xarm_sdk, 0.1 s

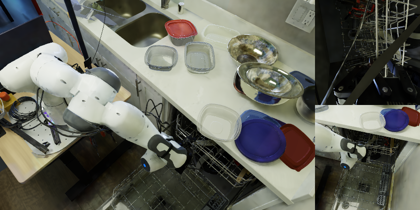R 373 -553 -241, 87 -18 -46, -46 7 -89, 39. Camera -112 -733 812, 42 38 -82, 67 -74 0
arm.set_servo_cartesian([373.0, -553.3, -241.2, -117.5, -1.1, -101.1])
arm.set_gripper_position(382)

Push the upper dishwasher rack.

arm.set_servo_cartesian([326.2, -534.9, -210.6, -118.1, -1.6, -99.7])
arm.set_gripper_position(388)
